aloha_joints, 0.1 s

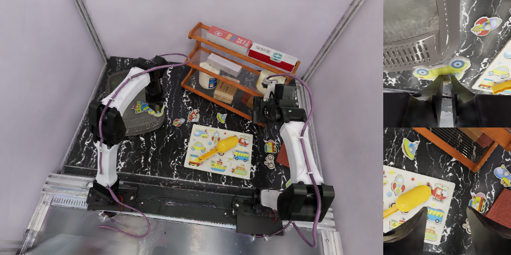R joints 0 73 68 -45 -6 -6, 320 -289 213, 63 11 -77, 15 -99 -2, 53. L joints -22 122 116 -79 -3 -32, 368 148 151, 12 1 -99, 18 -98 1, 12. Camera -165 -34 975, 48 3 -88, 6 -100 1
[-0.386, 2.121, 2.031, -1.387, -0.050, -0.557, 0.14, -0.002, 1.274, 1.179, -0.792, -0.109, -0.103, 0.62]

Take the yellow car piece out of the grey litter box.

[-0.550, 2.120, 1.969, -1.428, -0.013, -0.690, 0.00, -0.002, 1.274, 1.179, -0.792, -0.109, -0.103, 0.61]
